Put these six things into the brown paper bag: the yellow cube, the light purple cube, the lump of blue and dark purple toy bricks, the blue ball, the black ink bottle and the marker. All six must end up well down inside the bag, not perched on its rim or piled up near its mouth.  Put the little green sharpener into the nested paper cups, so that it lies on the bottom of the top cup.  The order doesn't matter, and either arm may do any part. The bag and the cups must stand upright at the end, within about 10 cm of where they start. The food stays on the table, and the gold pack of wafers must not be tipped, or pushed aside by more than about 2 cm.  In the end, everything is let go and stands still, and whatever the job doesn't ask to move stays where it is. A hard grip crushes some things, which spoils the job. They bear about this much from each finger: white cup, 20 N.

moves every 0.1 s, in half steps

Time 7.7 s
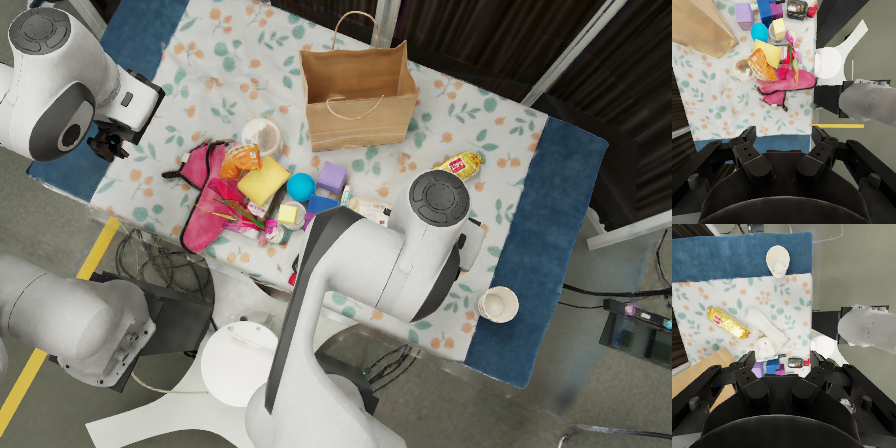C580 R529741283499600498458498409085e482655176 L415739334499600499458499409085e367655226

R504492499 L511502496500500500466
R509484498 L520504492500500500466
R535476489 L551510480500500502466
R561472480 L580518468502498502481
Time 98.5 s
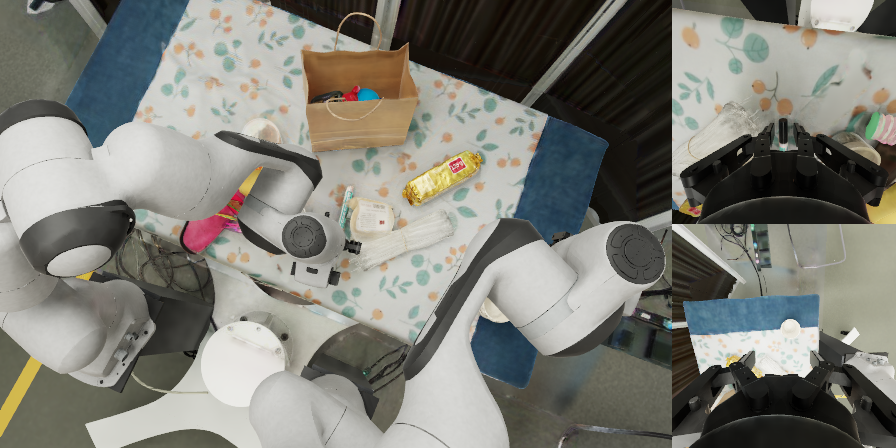C580 R583742269500600500458500409085e495649193 L500810296514598513404511525031e420663289

hold
hold
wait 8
L498496500502500500469
L498496500502500500469
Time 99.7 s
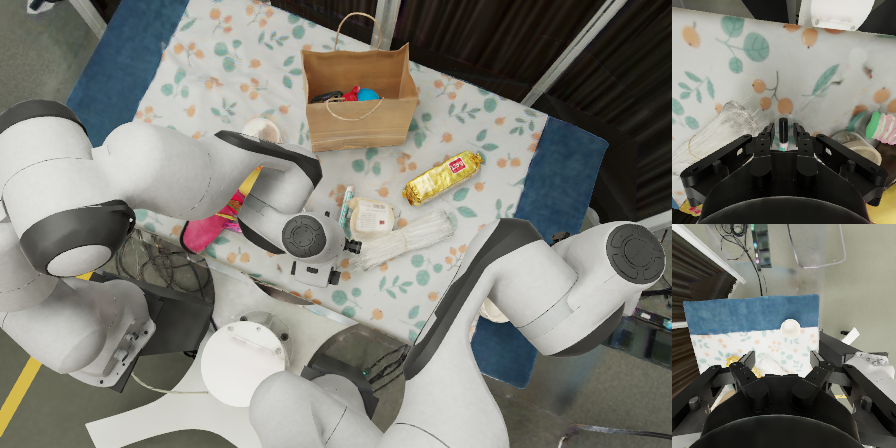C580 R583742269500600500458500409085e495649193 L500810296514598513404511525023e420663289

L498496500502500500470
L498496500500500500484
L489492504500500500485
L480486506500500502485
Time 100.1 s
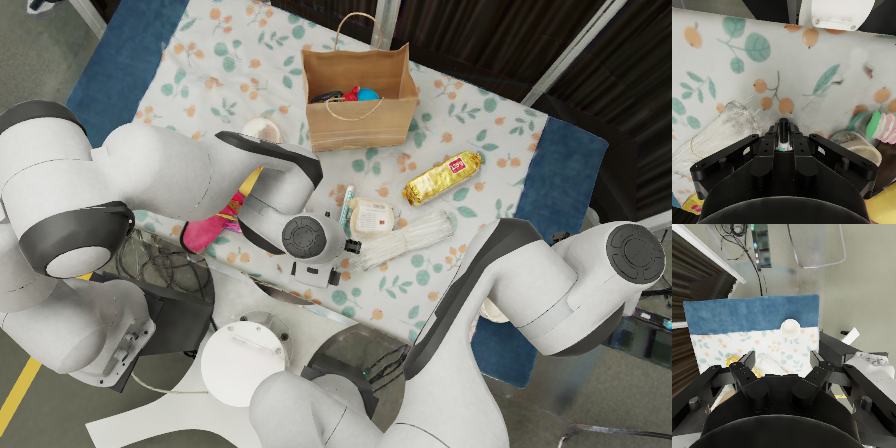C580 R583742269500600500458500409085e495649193 L501809296515598513404511525015e419662289

L458464514
L437444519
L428412530497490503490
L435416527497488503490
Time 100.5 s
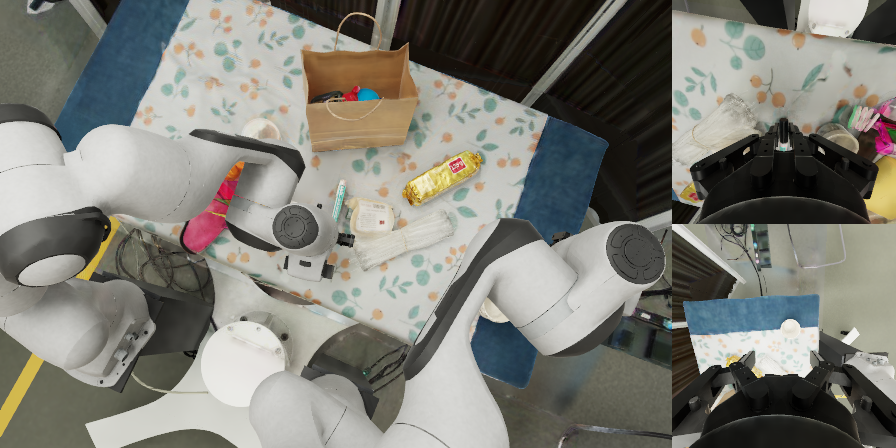C580 R583742269500600500458500409085e495649193 L496802299514598512403511522015e413658285

L440402534499482504490
L446420525501484506490
L453406531496474509490
L460422524496474509490
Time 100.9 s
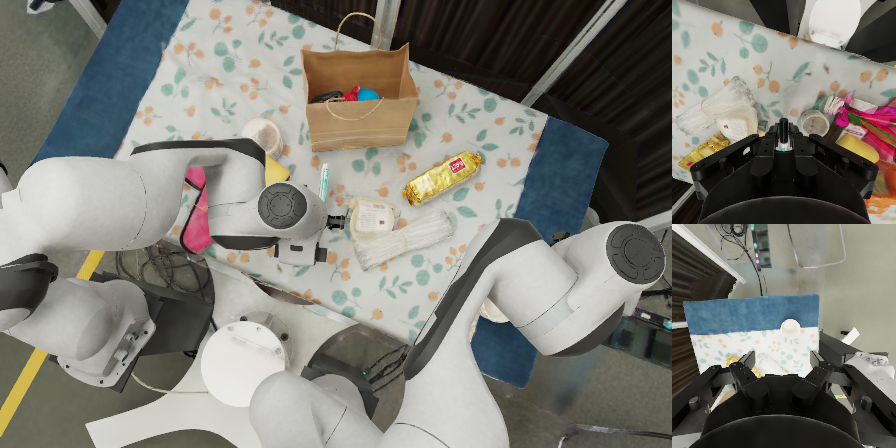C580 R583742269500600500458500409085e495649193 L491789303511599511401510509015e403651271

L464394535490460510490
L472370547483442511490
L479344559478428510490
L496332567474418505490
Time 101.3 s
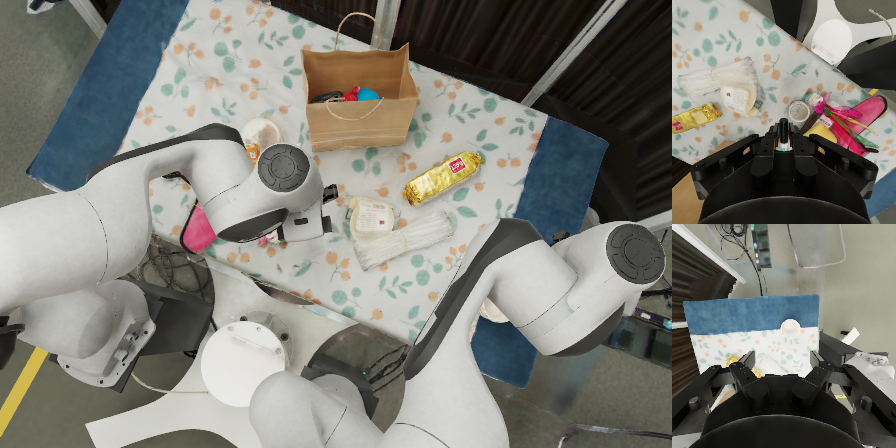C580 R583742269500600500458500409085e495649193 L486771311503600507402504478015e397648257

L506332569471410502490
L517346565466408497490
L526358563463406492490
L537368565462408488490
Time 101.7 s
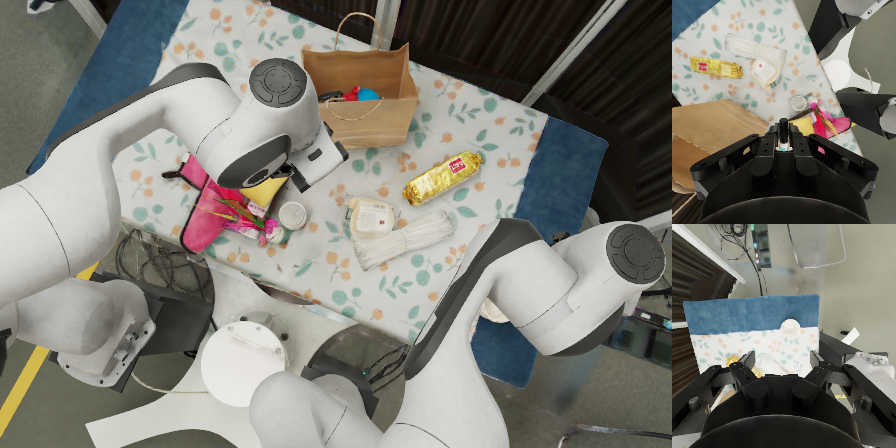C580 R583742269500600500458500409085e495649193 L486745322503600498425501434015e394648253

L545370569463408484490
L561374576463408480490
L576376584462410476490
L596390596465414474490
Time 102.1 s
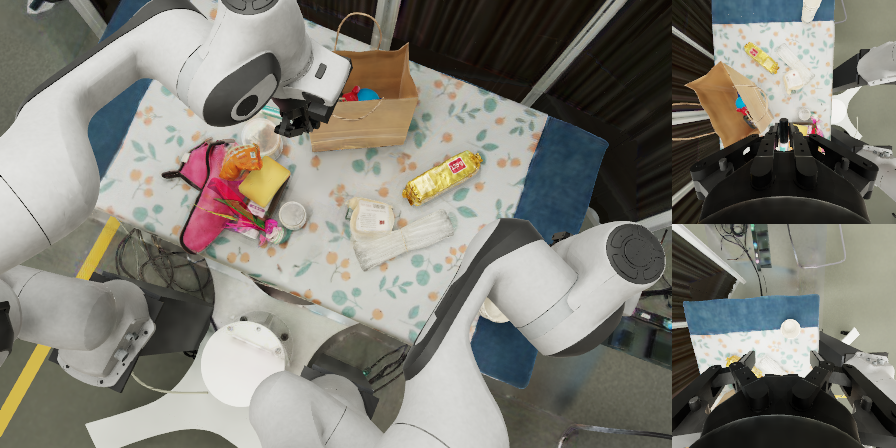C580 R583742269500600500458500409085e495649193 L491724335515599493466499406015e395648258

L612402608467420473490
L628438611471432473490
L639470613473442474490
L637518605480460479490
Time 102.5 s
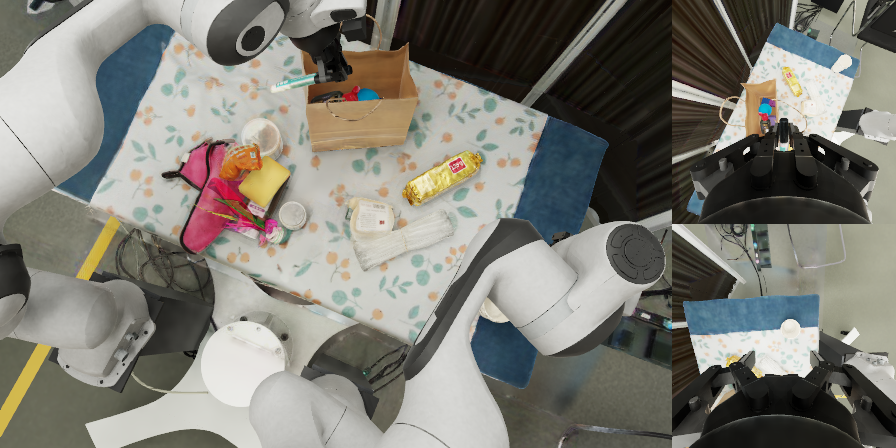C580 R583742269500600500458500409085e495649193 L505712351530595494503493400015e398650273

L634556592483474484490
L613578565486490491490
L591582544487498493490
L564564528491502494490
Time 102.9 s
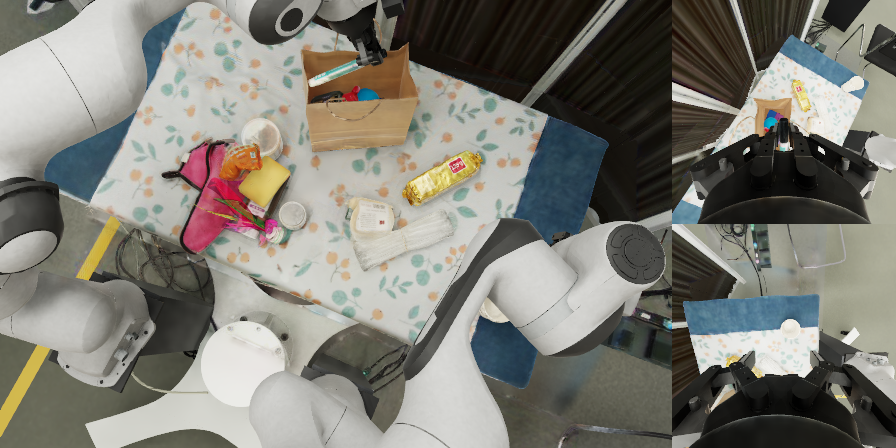C580 R583742269500600500458500409085e495649193 L519722360534594493511488401015e404656289

L541544519493502494490
L524522513
L514508509
L513500507
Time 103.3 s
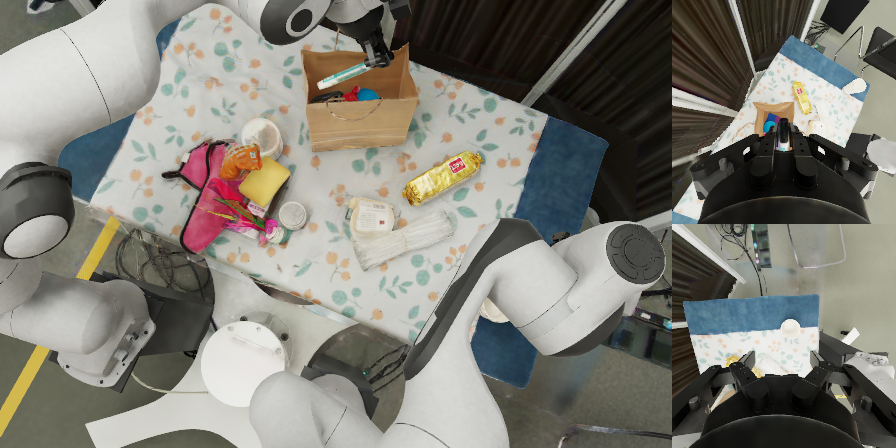C580 R583742269500600500458500409085e495649193 L521726361535593492511487402015e405658292

L513502507
L511504504
L511506504
L511506504
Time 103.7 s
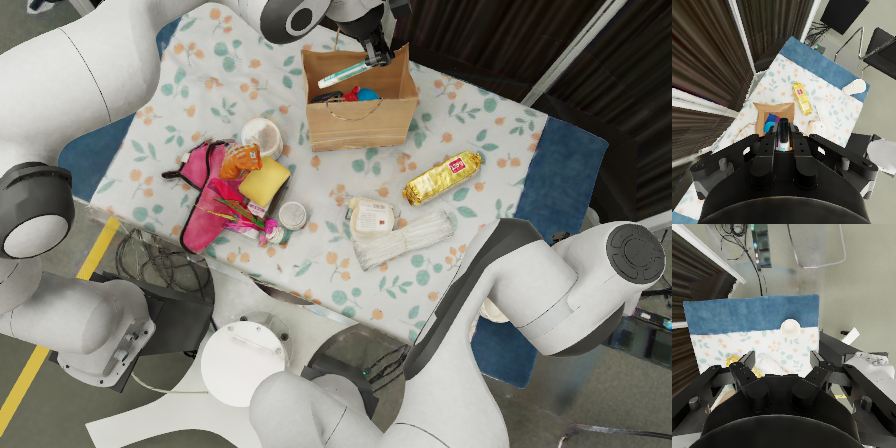C580 R583742269500600500458500409085e495649193 L521726362535593492511487401015e406658293

L509506504
L509504504
L506502501
hold
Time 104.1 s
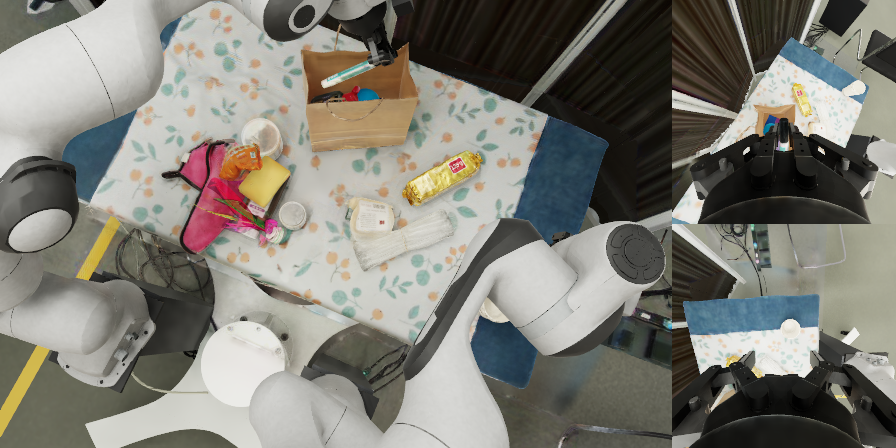C580 R583742269500600500458500409085e495649193 L523727362536593491511486402015e406659294

hold
L499496496
L497498495
L497498495
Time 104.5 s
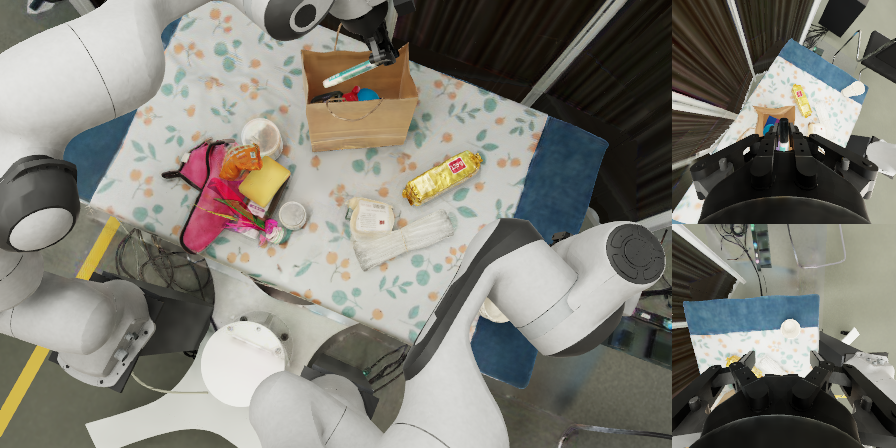C580 R583742269500600500458500409085e495649193 L523726362536593490511486402015e406659295

L495500497
L494500499
L494500499
L494500499
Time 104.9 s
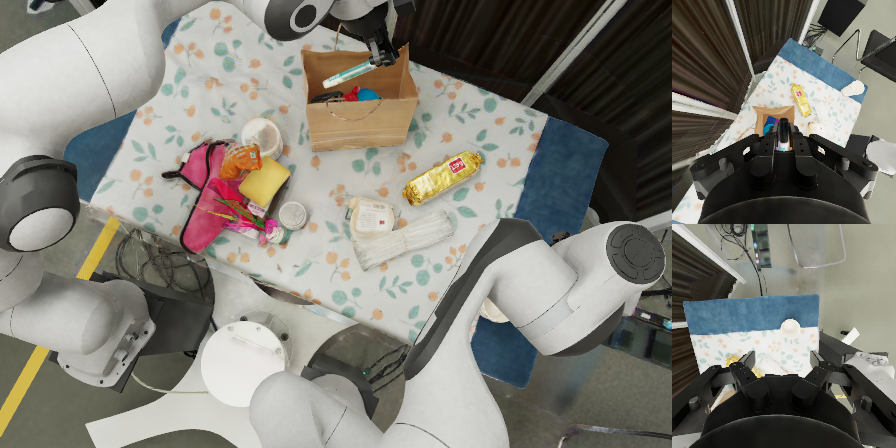C580 R583742269500600500458500409085e495649193 L523727362536593490510486402015e406659295

L494500499
L496510499
L500520500500502500490
L500552500
L502582500
L503612503
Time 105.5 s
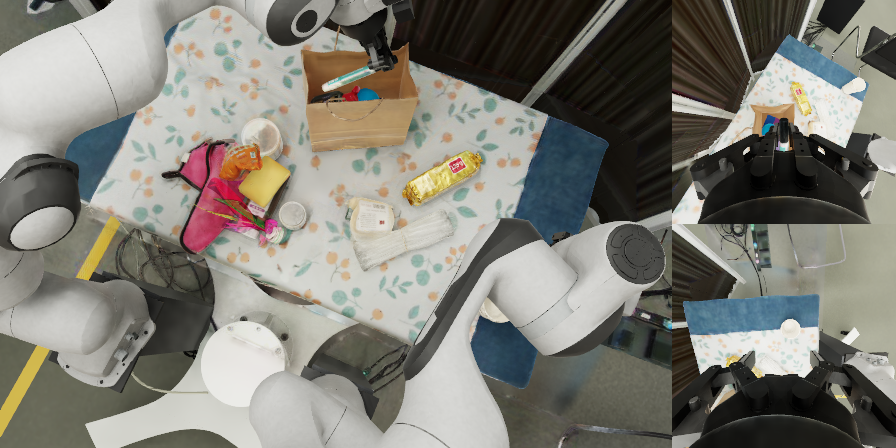C580 R583742269500600500458500409085e495649193 L523732361535593489509485402015e407660295

L505628505
L505620505
L503606505
L502576502504498499514
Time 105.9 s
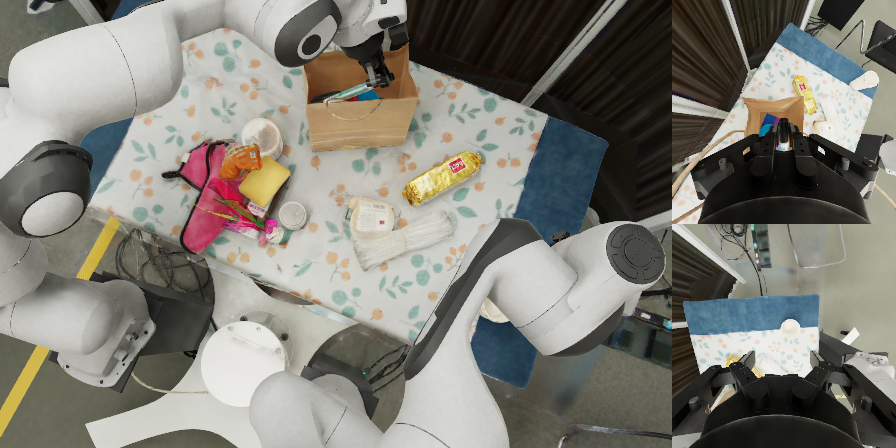C580 R583742269500600500458500409085e495649193 L523747362535593488509484402015e408662299

L498552500504498499512
L496528499504498499512
L498514502504498501506
L497508503
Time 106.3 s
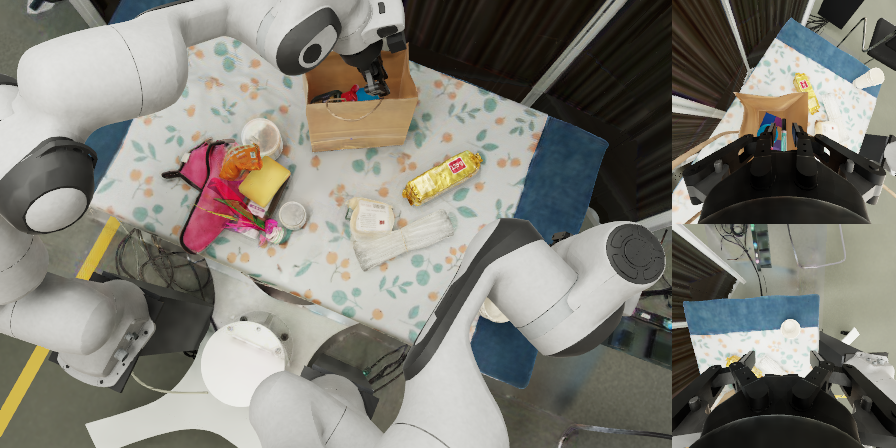C580 R583742269500600500458500409085e495649193 L523752361535593488508484402027e408663300

L499506504
L499506504
L499506504
L500506502
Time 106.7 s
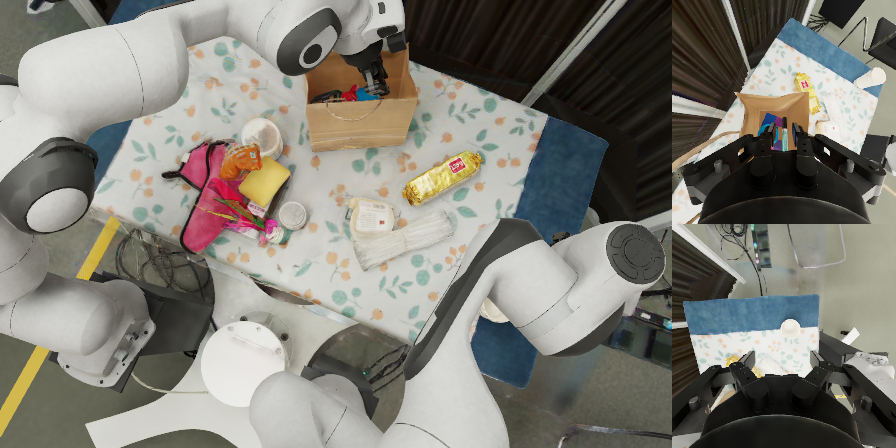C580 R583742269500600500458500409085e495649193 L523753362535593488509484402027e409663300

L498504500
L496504499
L496502499
L496500499
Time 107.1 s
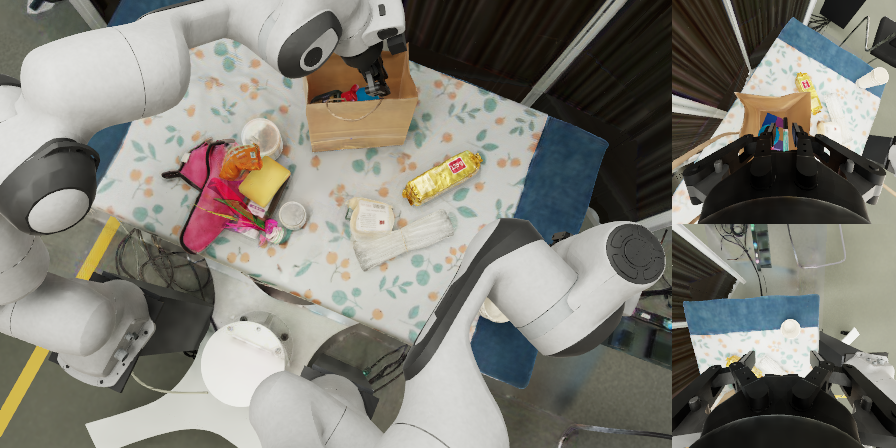C580 R583742269500600500458500409085e495649193 L523754362535593489509485401027e409663300

L496498499
L496496499
L498496498
hold
hold
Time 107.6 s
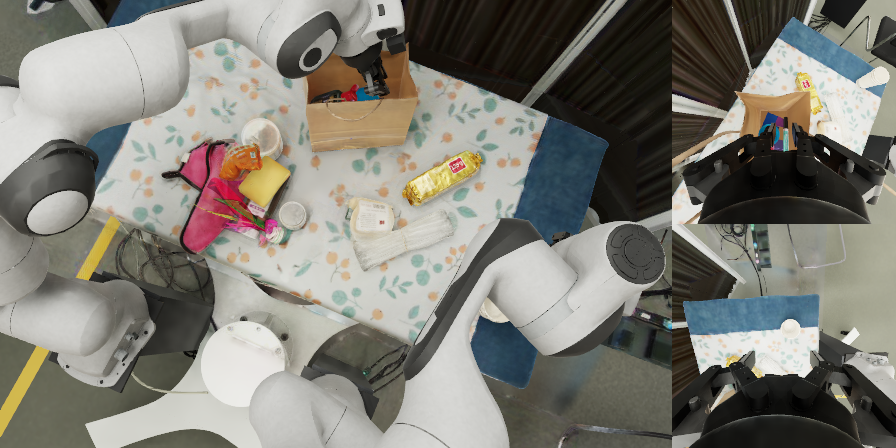C580 R583742269500600500458500409085e495649193 L523753362535593490509486401027e409663299

hold
hold
hold
hold
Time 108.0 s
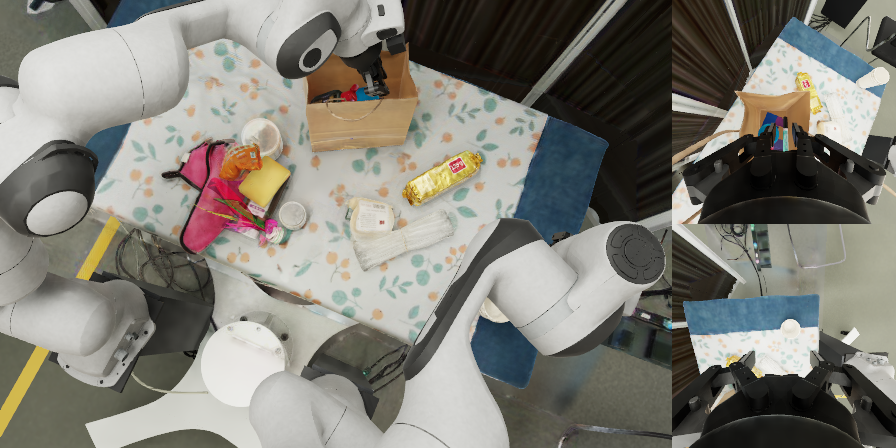C580 R583742269500600500458500409085e495649193 L523753361535593490510486402027e409663299

hold
hold
hold
hold
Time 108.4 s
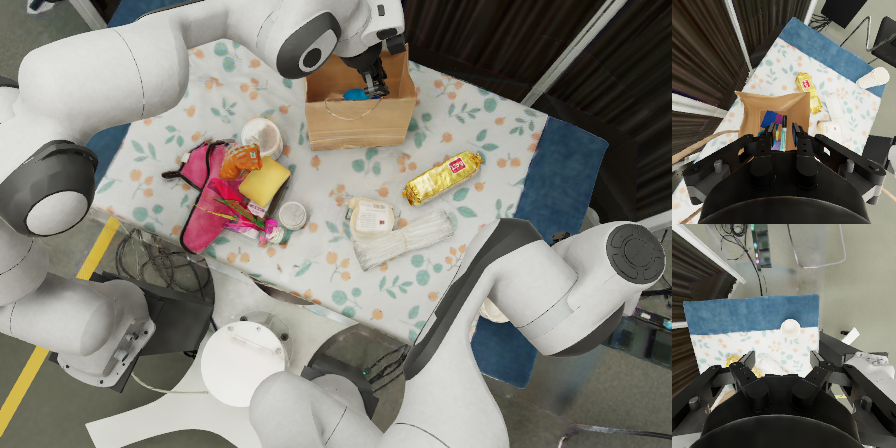C580 R583742269500600500458500409085e495649193 L523753361535593490510486402027e409663299

hold
hold
hold
hold
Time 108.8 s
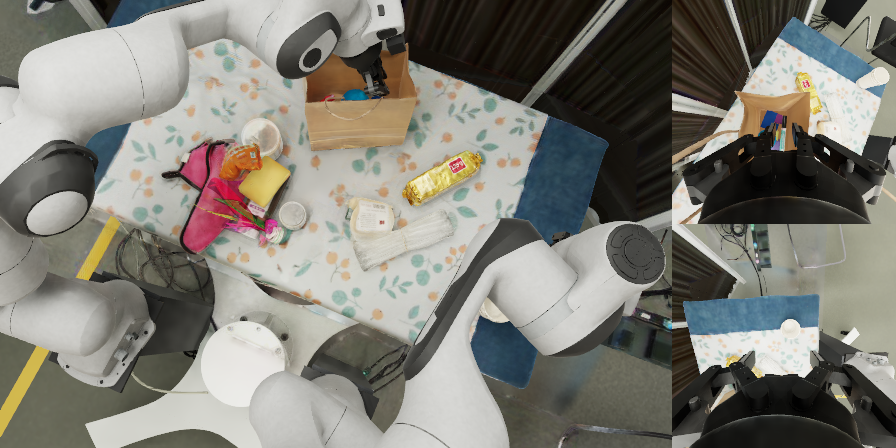C580 R583742269500600500458500409085e495649193 L523753361535593490510486402027e409663299

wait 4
L500490500
L500478500
R493502505 L496446501
R484504509 L492416500
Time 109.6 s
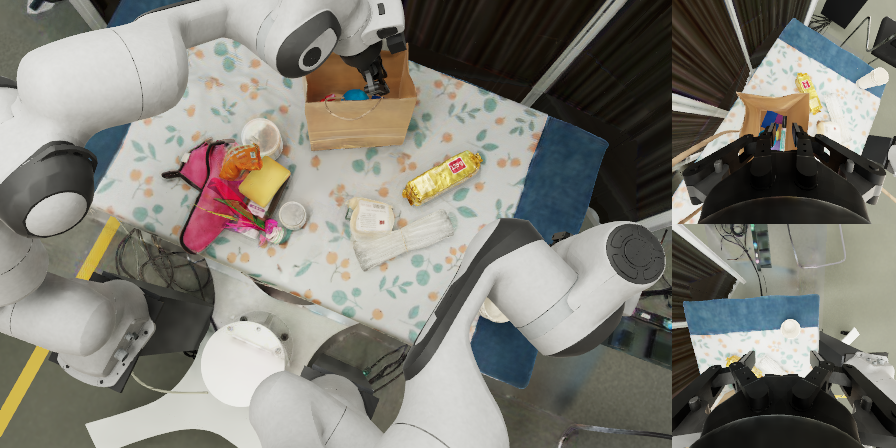C580 R583742269500600500458500409085e495649193 L523751362535593490509486401027e408662298

R458508524 L455396499
R435512537498500498500 L421386497
R402520557498500491467 L374402496
R377524570497502487467 L340420493
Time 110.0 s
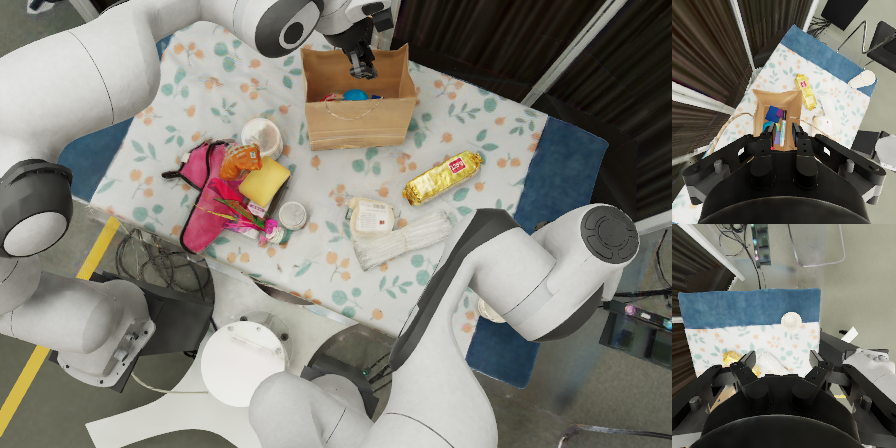C580 R575745275500600497460498408076e494648194 L513736363535593490511486402027e403657290

R357532576496502481468 L314448489502502500500
R349538574497500477484 L305468485503502505500
R350548570494500472500 L304480481507500508500
R357554566492498470500 L308482478506500509500
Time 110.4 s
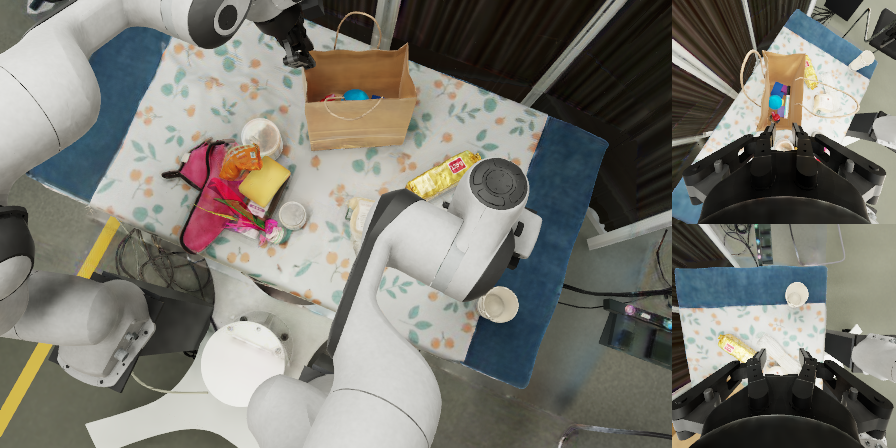C580 R552751288509599494461498408052e490649194 L486730364531595492512488401027e395650275

R366562562491498465500 L313484477508500510500
R374566563491498465500 L315484477508500510500
R382578567491498465500 L318486480508500510540
R386588574489498467500 L320490482508502510540
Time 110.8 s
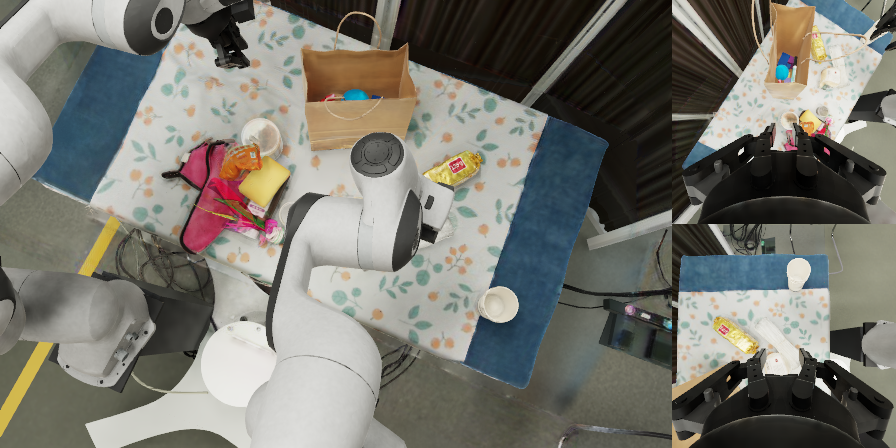C580 R531760296525596490462500407052e488648199 L458728364524597497515493401033e391648260

R389600579488498469500 L332494483508502510540
R388608583489498473500 L344496485508504510540
R393614588490498478500 L370498485506504509533
R397618589492500482500 L393498485505504507521
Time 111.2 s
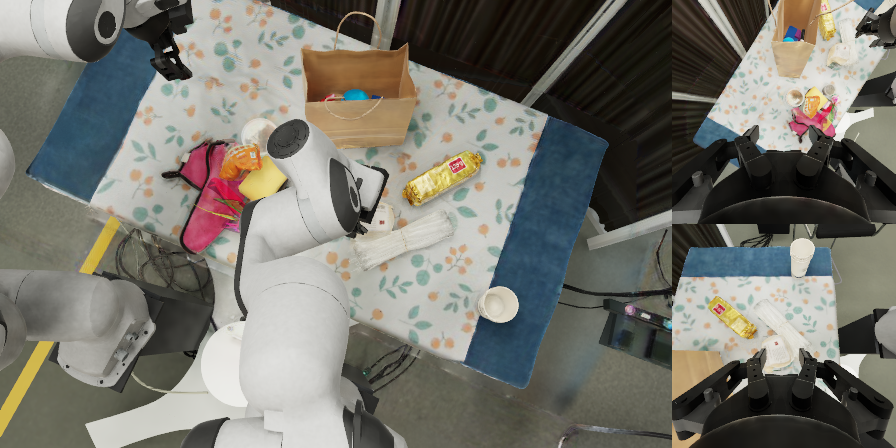C580 R514775305539591486464501407052e491648217 L435727364519598500516497401080e388648250

R413618582495500487500 L425498488503506505509
R428616571494502491500 L447498489503506503500
R456604554495502493500 L470500489502506500500
R477590542497504495500 L484500490502506500500
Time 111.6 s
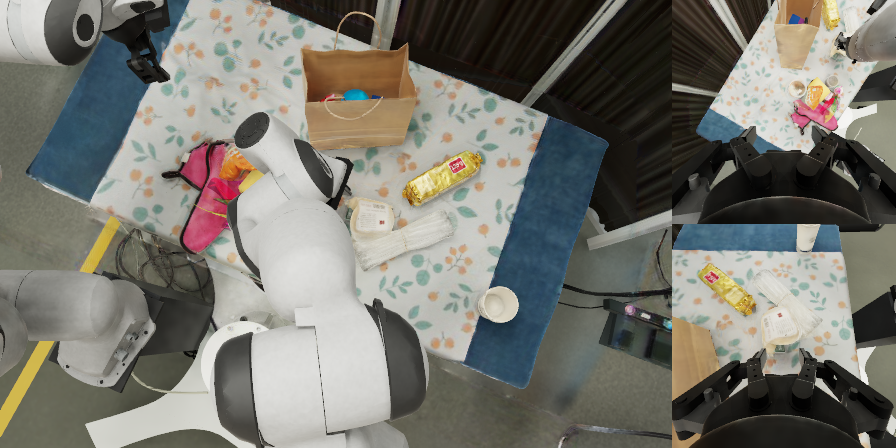C580 R503791312542589483465499406052e498652238 L428727363517598501517498401085e388648247

R496564530499504494500 L490498492502506500500
R507544524501502494500 L491498492502506500500
R510522521503502495500 L491498492502506500500
R506510520505500495500 L491498492502506500500
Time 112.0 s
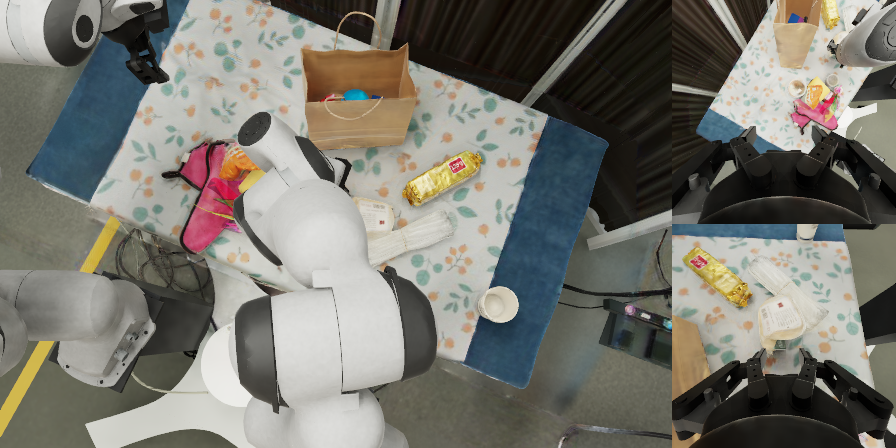C580 R503798313542589480464496407052e501656246 L428727363517599501516499401085e388648246

R504502519507500495500 L491498492
R502502519507500495500 L493498494
R503502517507500495500 L497498497
R503502517505500495500
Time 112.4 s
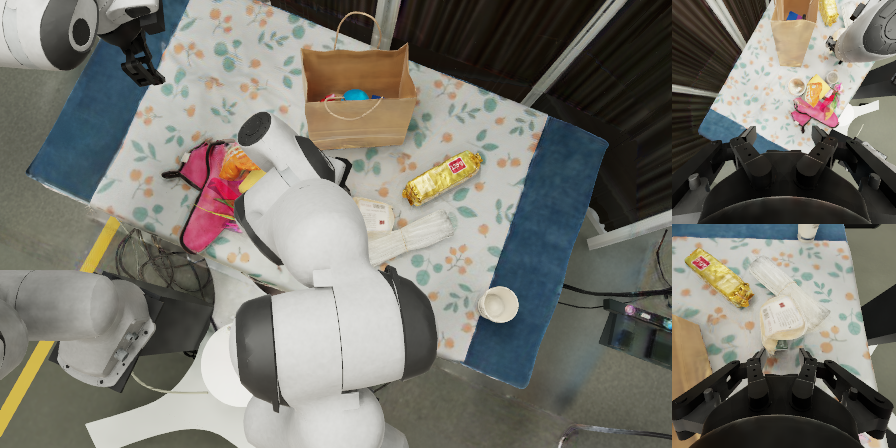C580 R503798314542589482464498407052e501656246 L426727362517599502514500401085e388648245

R501502515505500495500
R500502510 L504502501
R499504506 L504502501
R500504502 L504500501
